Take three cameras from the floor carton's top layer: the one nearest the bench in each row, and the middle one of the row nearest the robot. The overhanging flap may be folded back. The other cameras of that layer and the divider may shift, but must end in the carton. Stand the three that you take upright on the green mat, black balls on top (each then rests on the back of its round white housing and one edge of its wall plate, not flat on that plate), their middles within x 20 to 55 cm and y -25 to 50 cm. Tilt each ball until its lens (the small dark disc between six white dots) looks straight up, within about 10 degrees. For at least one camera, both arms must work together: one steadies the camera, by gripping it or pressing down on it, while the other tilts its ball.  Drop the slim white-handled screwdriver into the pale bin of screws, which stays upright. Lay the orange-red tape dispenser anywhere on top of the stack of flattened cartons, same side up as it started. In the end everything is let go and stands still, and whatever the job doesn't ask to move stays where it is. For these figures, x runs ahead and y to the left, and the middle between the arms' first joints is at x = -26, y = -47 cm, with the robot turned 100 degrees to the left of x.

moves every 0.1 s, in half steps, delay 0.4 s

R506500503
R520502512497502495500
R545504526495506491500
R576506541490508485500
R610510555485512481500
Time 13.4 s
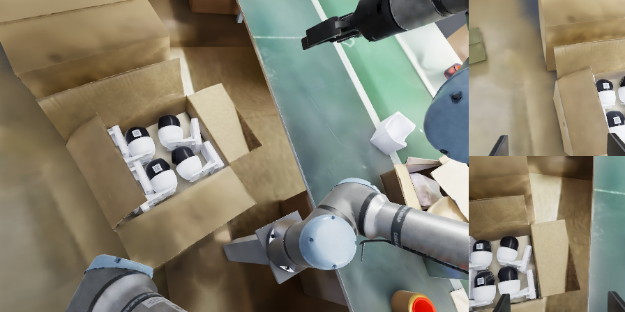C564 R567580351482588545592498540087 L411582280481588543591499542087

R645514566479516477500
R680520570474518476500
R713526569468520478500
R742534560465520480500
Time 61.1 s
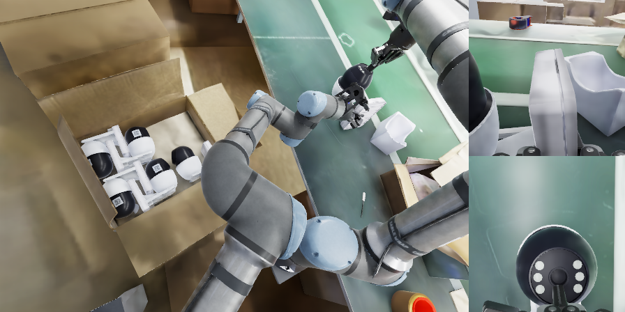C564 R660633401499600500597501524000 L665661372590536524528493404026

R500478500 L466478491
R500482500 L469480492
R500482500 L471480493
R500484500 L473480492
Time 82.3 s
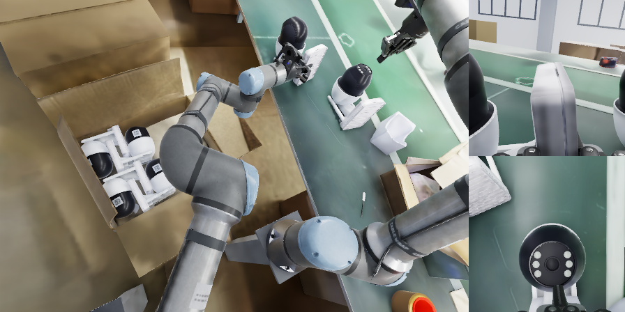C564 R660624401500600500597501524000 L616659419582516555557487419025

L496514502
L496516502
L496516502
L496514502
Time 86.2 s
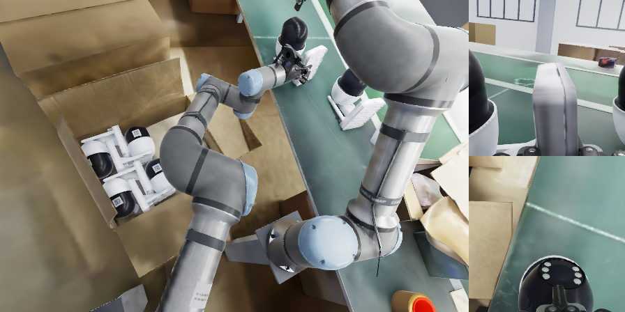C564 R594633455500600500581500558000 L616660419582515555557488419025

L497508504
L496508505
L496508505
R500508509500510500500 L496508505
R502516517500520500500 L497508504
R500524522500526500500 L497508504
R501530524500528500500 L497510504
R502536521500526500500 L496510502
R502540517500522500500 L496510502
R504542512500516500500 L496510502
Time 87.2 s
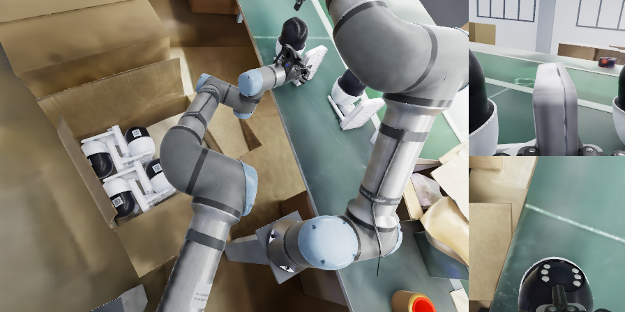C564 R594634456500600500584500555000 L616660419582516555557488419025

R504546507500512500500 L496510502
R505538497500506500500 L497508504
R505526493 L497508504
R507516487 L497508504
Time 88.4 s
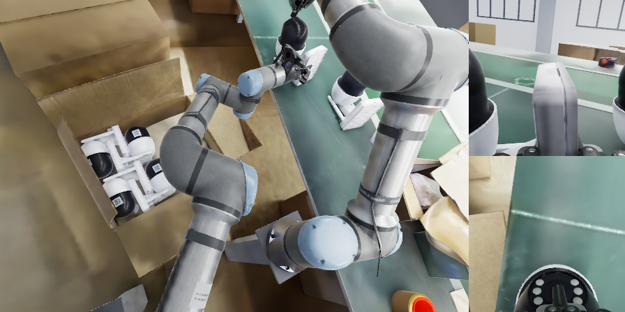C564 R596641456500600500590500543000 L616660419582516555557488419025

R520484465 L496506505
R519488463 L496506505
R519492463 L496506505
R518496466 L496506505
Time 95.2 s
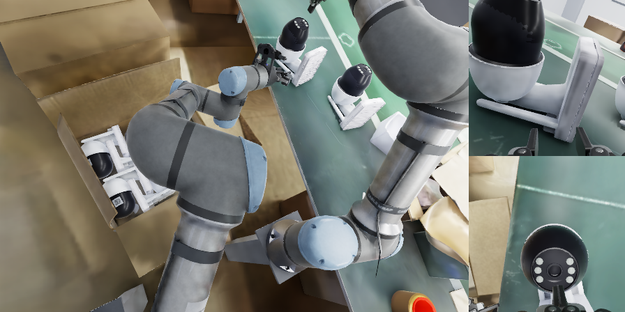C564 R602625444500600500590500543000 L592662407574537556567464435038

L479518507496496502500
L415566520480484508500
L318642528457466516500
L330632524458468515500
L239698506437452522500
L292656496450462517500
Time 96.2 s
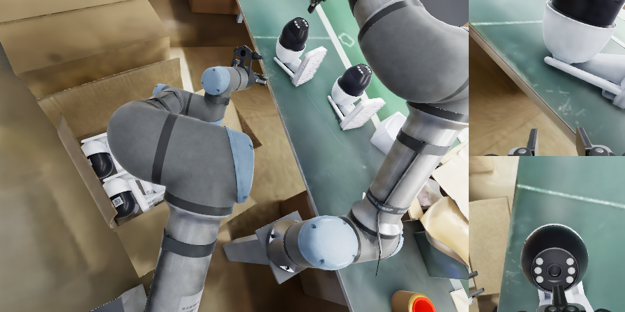C564 R602625444500600500590500543000 L566682410560555558580458457038

L305638408448466516500
L344610422457472513500
L275654343434460517500
L321620366446468513500
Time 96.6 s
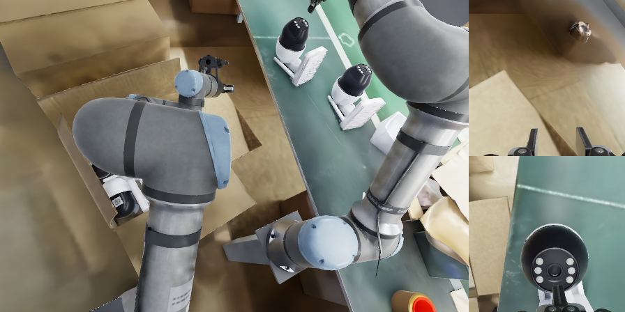C564 R602625444500600500590500543000 L534705403544575550589458484038

L357596388455474510500
L303626298433464515500
L346598332447472510500
L296622225420460515500
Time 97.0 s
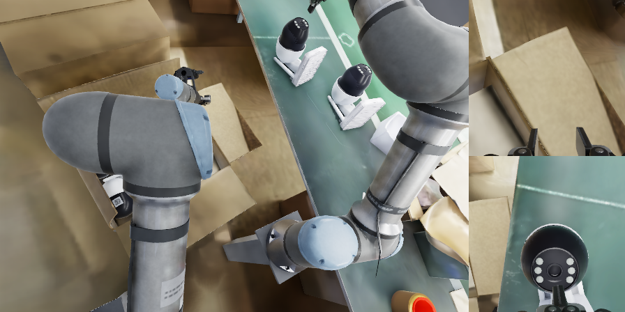C564 R602625444500600500590500543000 L513720391533586538592462504038

L345592274436470511500
L388564326452478507500
L382562264438474508500
L415542317453480505500
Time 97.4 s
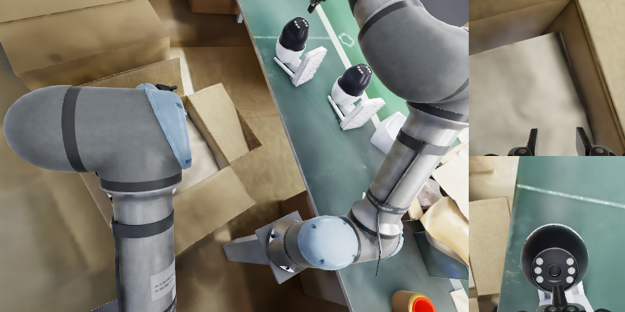C564 R602625444500600500590500543000 L489735367524596517592472528038

L403542248437474504500
L431526304452480503500
L436518285446480501500
L454510318455484501500
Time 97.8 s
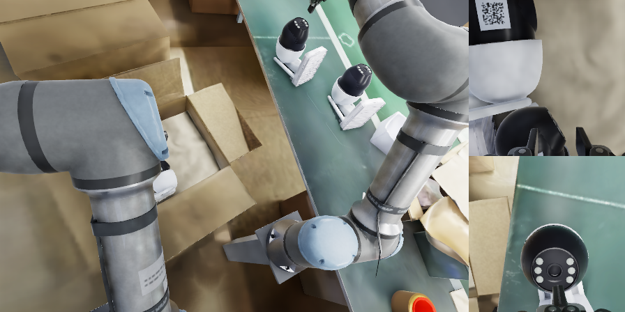C564 R602625444500600500590500543000 L476743345520598498589482541038

L468504366468490499500
L481502413479494500500
L491500453488496499500
L495500478
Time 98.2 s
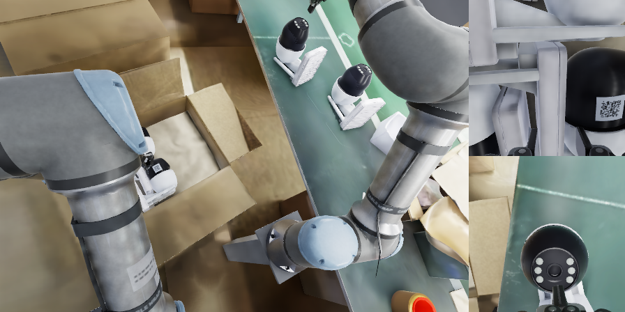C564 R602625444500600500590500543000 L467746319520596478585494552038

L497500490
L498500496
hold
hold
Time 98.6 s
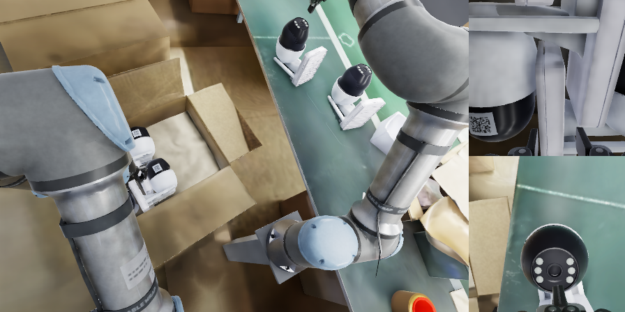C564 R602625444500600500590500543000 L465746309521593470584498554038

hold
hold
L503512501
L502524499
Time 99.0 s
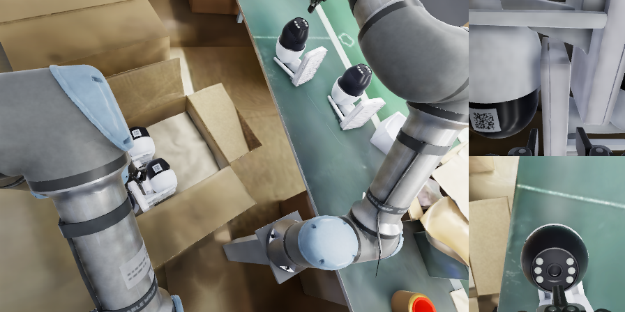C564 R602625444500600500590500543000 L465746308521593470584499555038

L504528498
L505536497
L505542497
L505544497
L504544498
L504542498
L504542498
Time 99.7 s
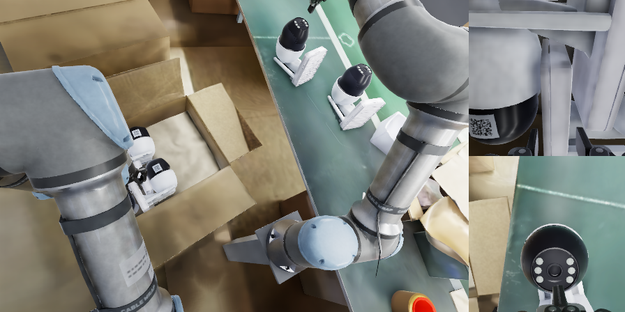C564 R602625444500600500590500543000 L465749308521593470584499555038

L502542499
L502542499
L502542499
L502540499
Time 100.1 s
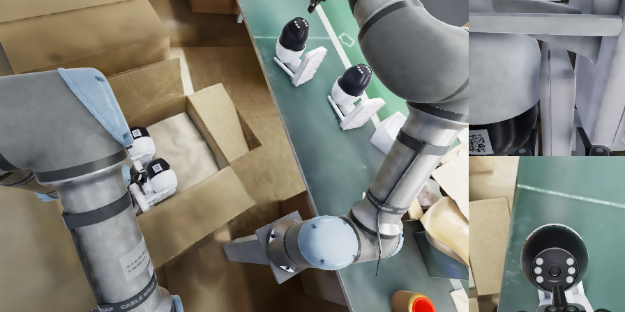C564 R602625444500600500590500543000 L465754308521593470584499555038

L502532499
L502522499
L502514499
L502508499
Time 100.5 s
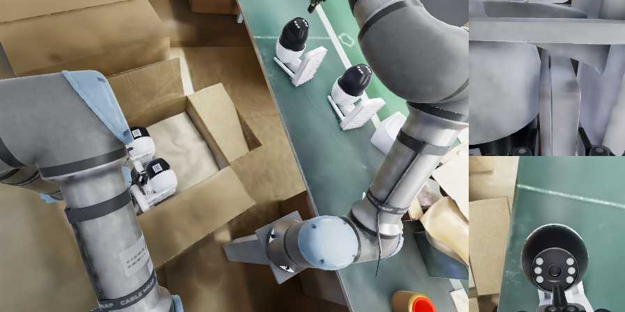C564 R602625444500600500590500543000 L465760308521593470584499555038

L502506499500500500462
L502504499500500500462
L502502499500500500462
hold
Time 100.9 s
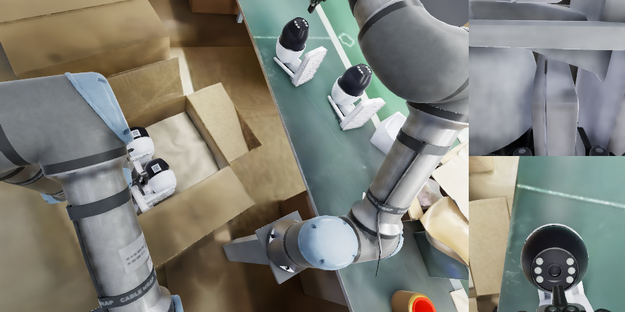C564 R602625444500600500590500543000 L465761308521593470584499555038

L504498498501500497472
L500492496499500498475
L500494496499500498475
L500494496499500498475
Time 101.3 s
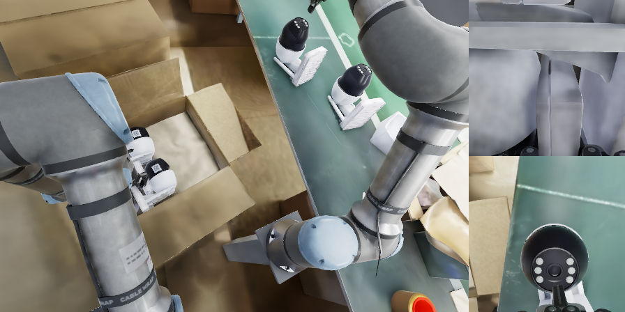C564 R602625444500600500590500543000 L465762308521593470584499555025

L500496496
L501496497
L501496497
L501496497
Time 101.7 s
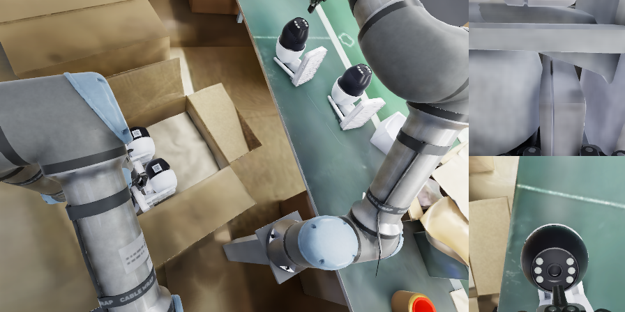C564 R602625444500600500590500543000 L464761308521593470584499555025

L499492507
L496488518
L496478518
L495468521
L497460515
L497454515
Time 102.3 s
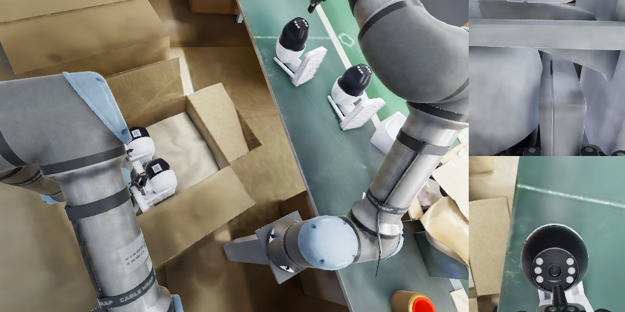C564 R602625444500600500590500543000 L464760307522593469584499555025

L498450513
L500500500500500500490
hold
L500510500
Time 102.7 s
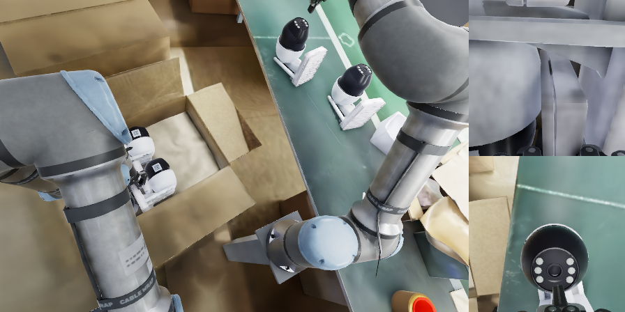C564 R602625444500600500590500543000 L464757308522592469584499555025

L500510500
L500508500
L499504503
hold
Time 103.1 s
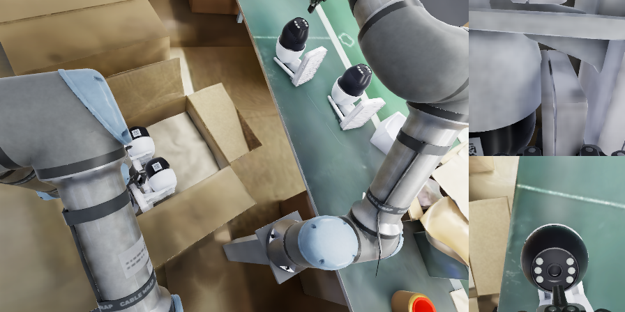C564 R602625444500600500590500543000 L464756308522592469584499555025

hold
hold
hold
hold
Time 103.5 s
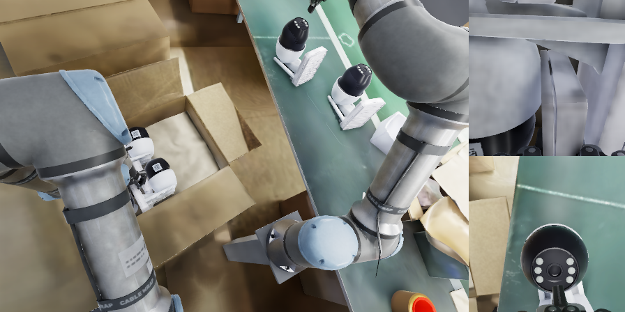C564 R602625444500600500590500543000 L464757308522592469584499555025

hold
L500496504
L500494509
L499492512
L500492513
L499486516
L499480516
L498474517
L497470515
L498476513
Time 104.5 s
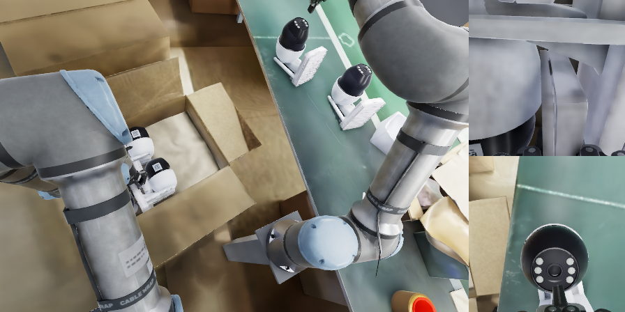C564 R602625444500600500590500543000 L465757308522592468584499555025

L497482511
L497488511
L497492511
L496494509
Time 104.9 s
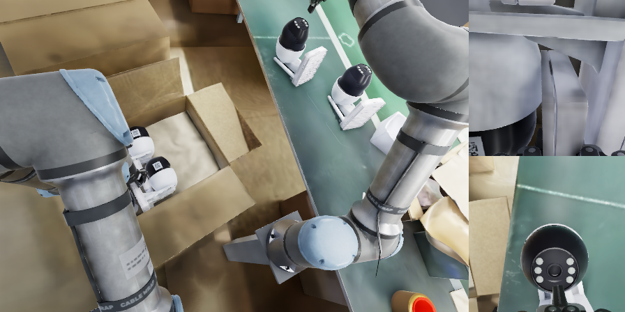C564 R602625444500600500590500543000 L465754309522592468584499555025

L496496509
L497496508
L497496508
L497496508
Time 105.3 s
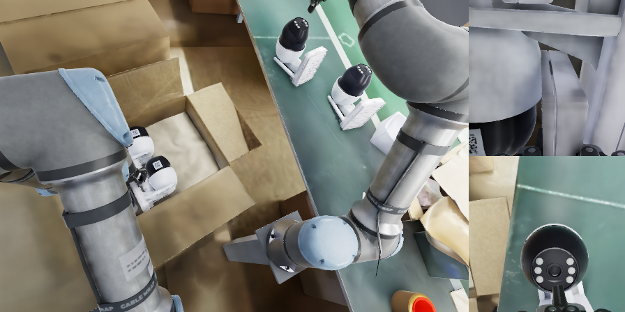C564 R602625444500600500590500543000 L465753309522592468583499555025

L497496508
L497498508
L497498508
L497498508
L497498508
L501496502
L507496496
L507496496
L507488496
L506482495
L504476495
L502470495
L502466495
L503464496
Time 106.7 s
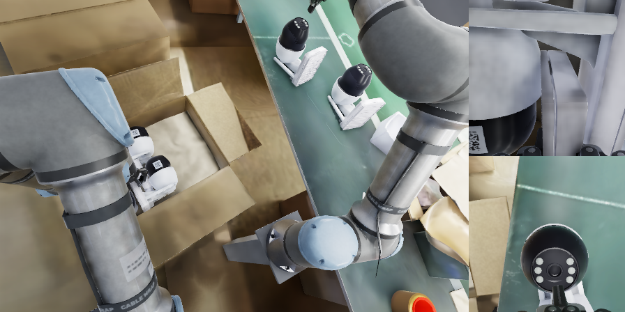C564 R602625444500600500590500543000 L465752309522592469583499555025

L501464497
L501464497
L501472497
L500482496
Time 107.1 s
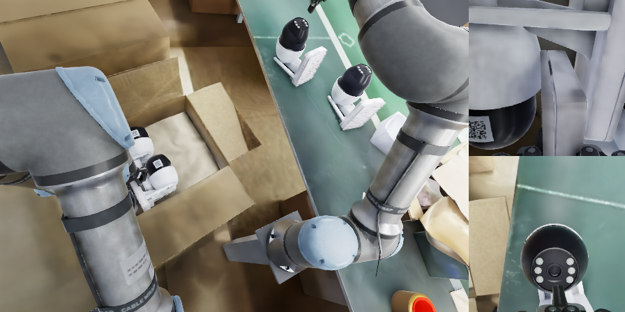C564 R602625444500600500590500543000 L465749309522592469583498555025

L500490496
L500494496
L501498497
hold
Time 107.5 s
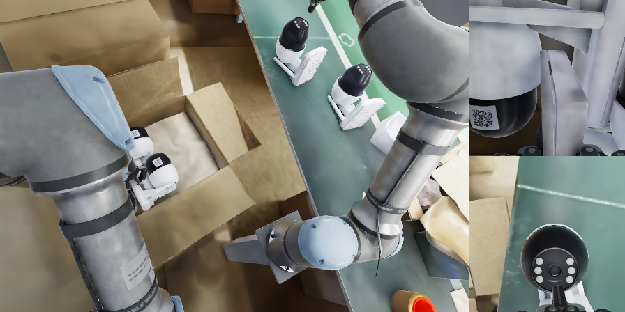C564 R602625444500600500590500543000 L465745309522592469583498555025

hold
hold
L500488500
L500476500
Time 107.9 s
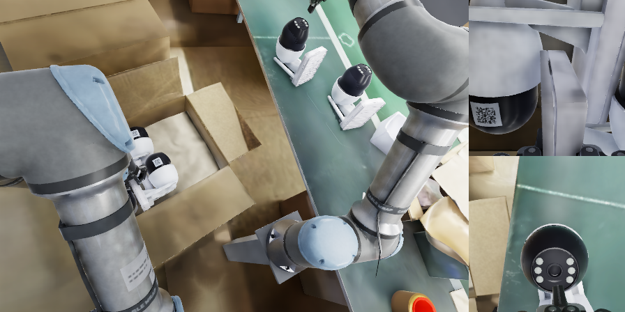C564 R602625444500600500590500543000 L465744309522592469584499555025

L499466503
L498460505
L497456508
L497456508
L497454508
L497452508
L497454508
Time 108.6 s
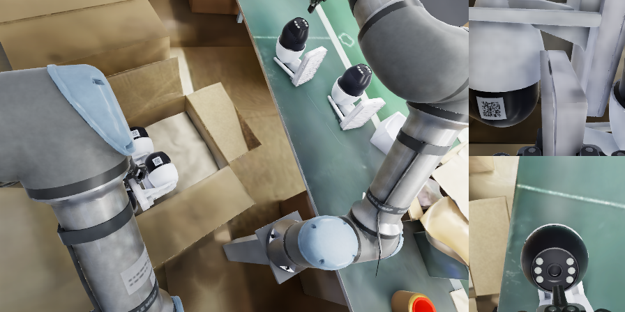C564 R602625444500600500590500543000 L465740309522592469584499555025

L499464507
L500476504
L499486503
L501494502
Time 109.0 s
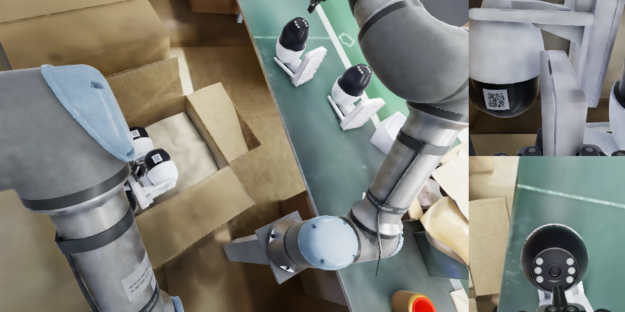C564 R602625444500600500590500543000 L465734310522592469584499555025

hold
hold
hold
hold
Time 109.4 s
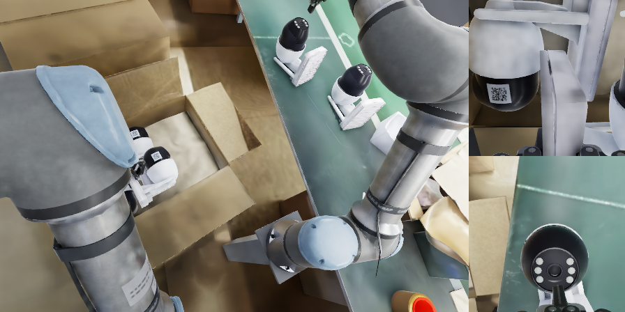C564 R602625444500600500590500543000 L465731310522592469584499555025

L514492535511506499490
L557464626537522494490
L637410747575548488490
L631412732571544490490
L610426684556536491490
L691360734580556485490
L657384682563546487490
